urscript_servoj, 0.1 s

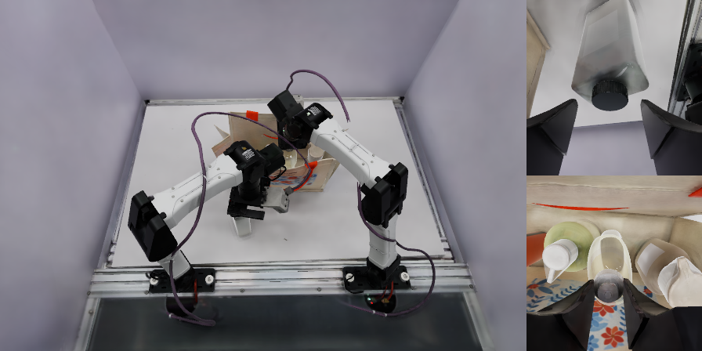R joints 40 114 117 -64 20 31, 378 -38 206, 54 3 -84, 6 -100 1, 30. L joints -52 94 90 -87 -1 48, 185 121 185, -1 1 -100, -99 17 1, 68. Camera -167 50 963, 50 0 -87, -1 -100 0
servoj([0.6906, 1.9948, 2.0448, -1.1191, 0.3454, 0.5475]) # right
rq_move(165) # right
servoj([-0.9070, 1.6337, 1.5662, -1.5239, -0.0093, 0.8321]) # left
rq_move(54) # left

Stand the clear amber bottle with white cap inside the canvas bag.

servoj([0.6805, 1.9488, 1.9503, -1.0660, 0.3555, 0.5713]) # right
rq_move(255) # right
